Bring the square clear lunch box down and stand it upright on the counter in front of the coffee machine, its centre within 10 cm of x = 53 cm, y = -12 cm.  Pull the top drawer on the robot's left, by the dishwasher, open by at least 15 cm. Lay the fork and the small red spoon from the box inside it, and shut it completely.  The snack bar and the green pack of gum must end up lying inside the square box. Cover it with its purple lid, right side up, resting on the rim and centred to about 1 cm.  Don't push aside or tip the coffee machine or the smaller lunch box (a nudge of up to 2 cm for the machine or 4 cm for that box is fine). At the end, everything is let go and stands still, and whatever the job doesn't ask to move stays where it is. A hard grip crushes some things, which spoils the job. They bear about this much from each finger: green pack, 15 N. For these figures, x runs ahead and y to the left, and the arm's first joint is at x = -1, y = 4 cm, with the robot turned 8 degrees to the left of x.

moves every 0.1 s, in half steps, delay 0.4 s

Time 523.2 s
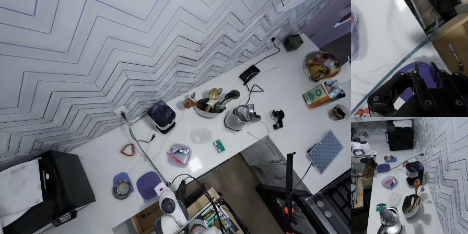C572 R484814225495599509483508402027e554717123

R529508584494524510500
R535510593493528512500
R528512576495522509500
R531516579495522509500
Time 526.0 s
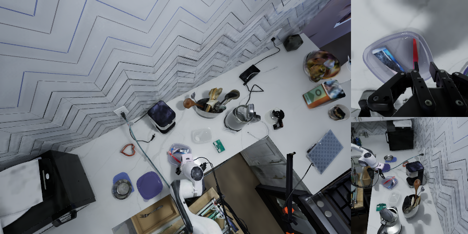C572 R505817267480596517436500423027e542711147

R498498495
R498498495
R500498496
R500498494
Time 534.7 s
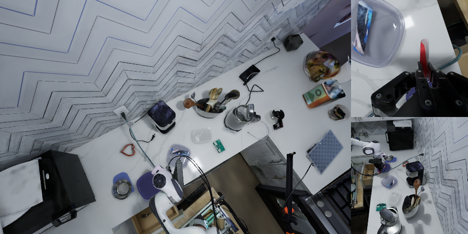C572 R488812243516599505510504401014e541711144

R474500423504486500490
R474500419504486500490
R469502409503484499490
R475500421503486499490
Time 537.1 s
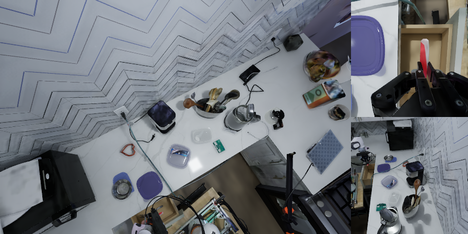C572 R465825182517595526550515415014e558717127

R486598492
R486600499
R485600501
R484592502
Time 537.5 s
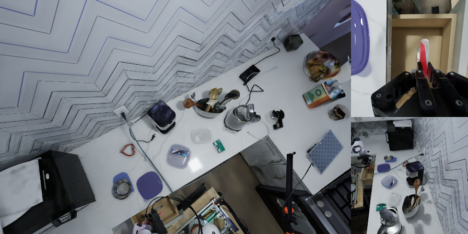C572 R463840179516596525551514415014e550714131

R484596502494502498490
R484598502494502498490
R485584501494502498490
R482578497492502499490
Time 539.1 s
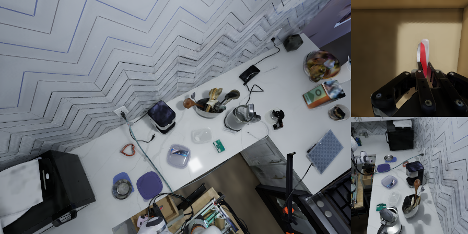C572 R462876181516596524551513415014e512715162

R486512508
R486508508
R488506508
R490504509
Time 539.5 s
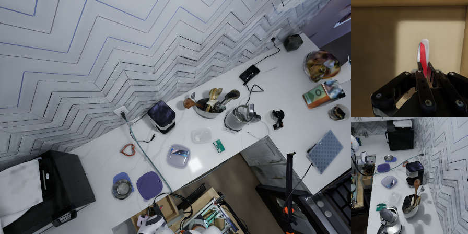C572 R462878181516596524551512415014e510717165

R491504507
R494504504
R496502500
hold
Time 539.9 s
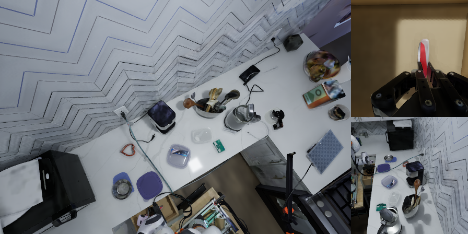C572 R461879182516596523551512415014e509717167

hold
hold
hold
hold
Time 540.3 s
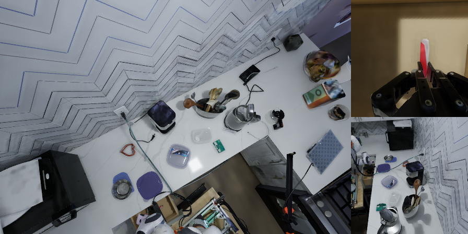C572 R460880182516596523550512414014e508718168

hold
hold
hold
hold
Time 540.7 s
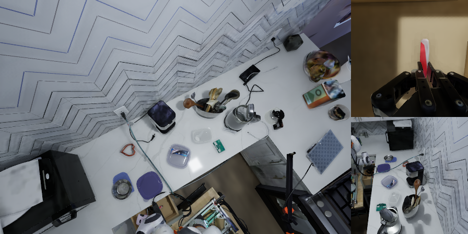C572 R460880182516596523551512415014e508718168

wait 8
R504500500
R505500498
R505500498501500498514
R503498497501500498513
R503498499500500500513
R501498498500500500505
R503482499
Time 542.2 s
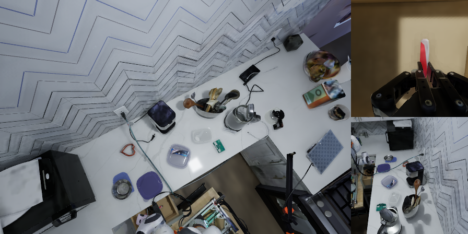C572 R460879182516596523550512415014e508718167

R504466495
R503444493
R505424493
R508406497503494499500
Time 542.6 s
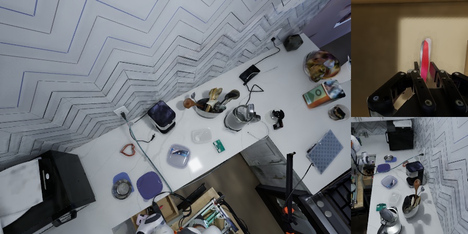C572 R460879182516596523550512414027e510717166

R511394498504494500500
R514374497506492500500
R515358495506492500500
R513360473504494495500
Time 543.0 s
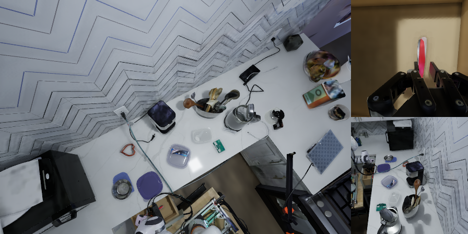C572 R459871180517596520548509413027e517714156

R509366450502494490500
R503404426499496485489
R495438414497496480489
R488466409494498476492
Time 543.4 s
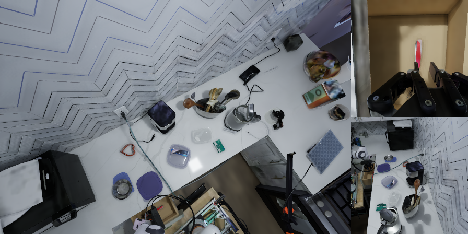C572 R461854177519596521548510413027e532712140

R486486430493500478500
R482492426492502477494
R480494419491504475494
R477492405492504471495
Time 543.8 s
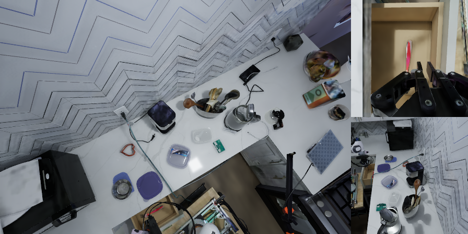C572 R462841166525594523551507414016e544713133

R475494421492504476500
R474496417492504476493
R474498413492504476493
R474498402493504474493
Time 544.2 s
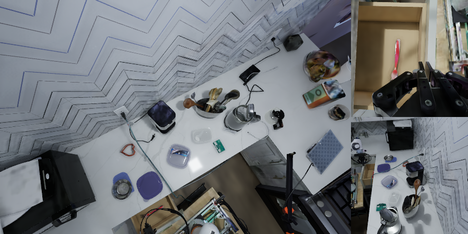C572 R462839155534591521551501414009e540713134

R476500420493504478500
R474528434504504489500
R473556449513504499500
R478562463516504502490
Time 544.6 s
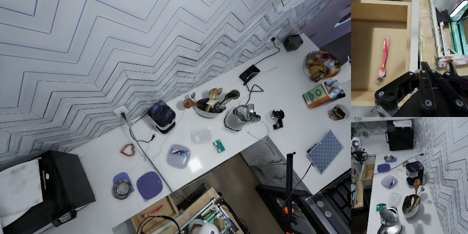C572 R461837143543588521550495414002e532712138

R475580477521502512497
R471592491525500518500
R475586499522500519500
R477578504528500522500
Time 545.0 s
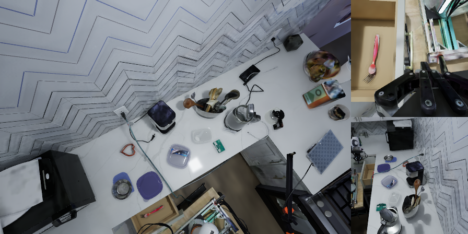C572 R460841135547585524549498413002e523712141

R474566511534500524500
R470552516538498528500
R470542516538498528500
R471534514530498522500
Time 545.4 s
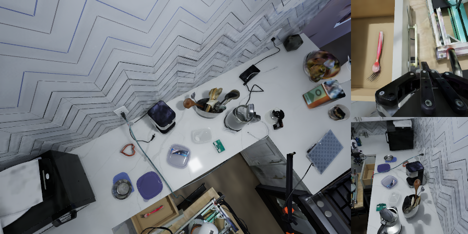C572 R458851135539584537547515413000e515714144

R474526518524500516500
R473520526517500511500
R469518531514500508500
R465516536512500507500
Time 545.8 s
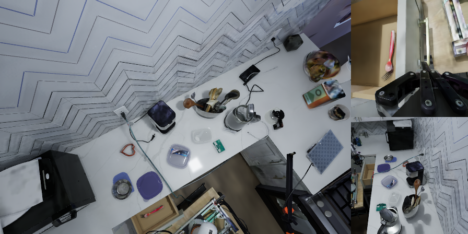C572 R456856138527579554544540420000e508716146

R464516537510498508500
R457516556515494512500
R451518575517492517500
R447518593520490521500
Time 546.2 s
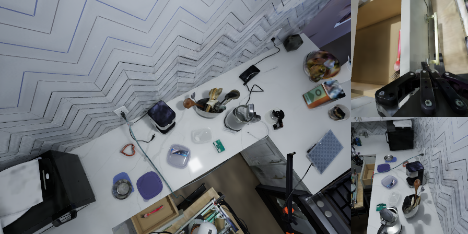C572 R454858142523576561542549424000e505717147

R445520603519490522500
R458520580515492517500
R461522579513492516500
R461524579514490518500
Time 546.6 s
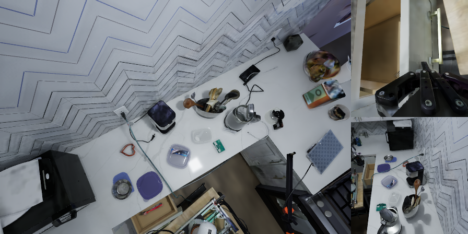C572 R449859150515572568540559429000e503718148

R465524562511490515500
R463528572511490517500
R461528577512490518500
R468528565509492514500
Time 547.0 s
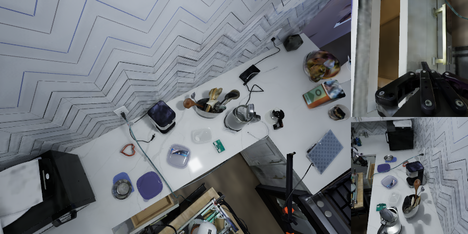C572 R444859162505566575536569437000e501719150

R469530569509492514500
R467530569509492514500
R474526556509494510500
R475526553506496507500
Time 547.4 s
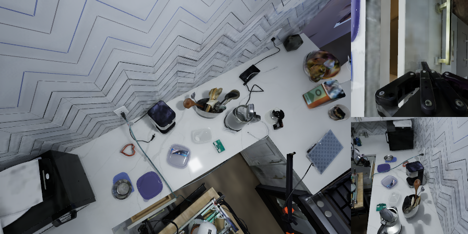C572 R439860172495559580531577445000e499720152

R477524549505496504500
R479522537
R478522539
R478522539
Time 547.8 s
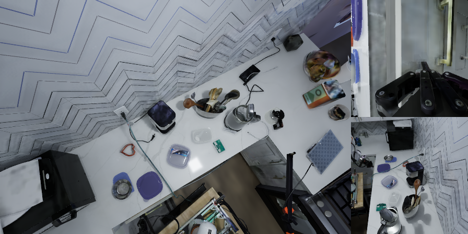C572 R436861179489555583527582450000e497721154

R477522538
R480522535
R481522533
R479522532
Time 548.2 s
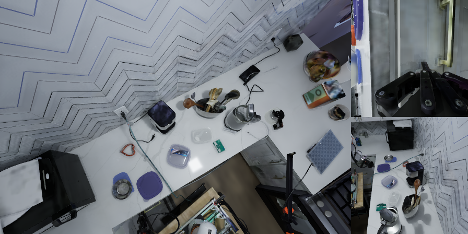C572 R434861183487553584527583452000e496722155

R479522532
R479522532
R479524532
R481524527
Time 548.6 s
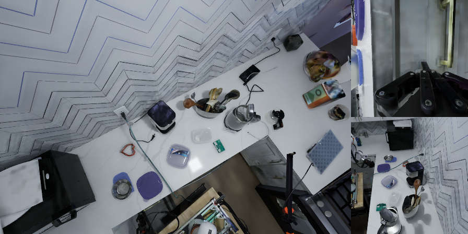C572 R433861186487552584526584452000e495722156

R482524523495500496500
R485524518495498496500
R485524516495498496500
R486524514496498494500
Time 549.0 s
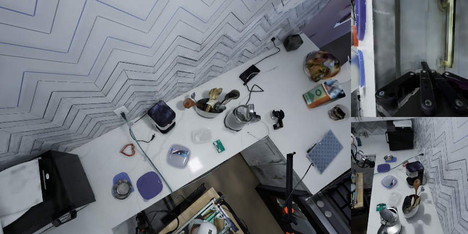C572 R432861188487552585525584453000e495722157

R486524514496498494500
R486524514495498496500
R486522514495498496500
R488520515495498496500
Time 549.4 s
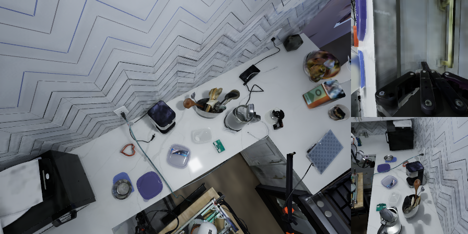C572 R432861189487552585525584452000e495722157

R488518515
R488518515
R495508502492500493500
R502498490488500491500
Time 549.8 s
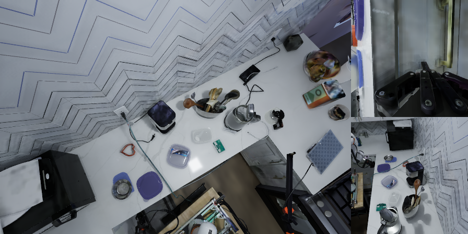C572 R431862189487552584525584452000e495722157

R515470472479504488500
R532440452470510484500
R535410456465514486500
R538390468463518490500
R541384484464520494500
R543386493463520496500
R546390498463522496500
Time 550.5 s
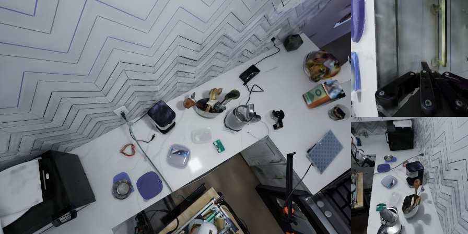C572 R434857184496563578527576441000e503719154

R545390500460524497500
R550398515461528500500
R556402528463530501500
R559422547470532501514
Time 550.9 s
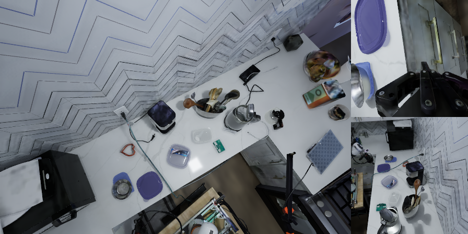C572 R438840182509576565520563425000e523712147

R559440557476530501508
R553458557480528501505
R552472565484528502504
R550478569486528503507
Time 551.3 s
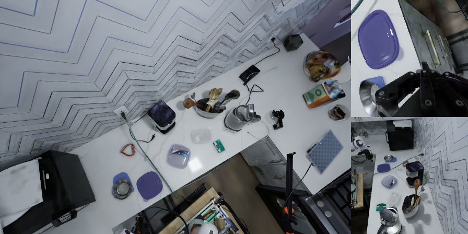C572 R445825186516586548505548412003e539711141

R552482576486530503500
R540488556489522500500
R540486556489522500506
R539484558489524502506
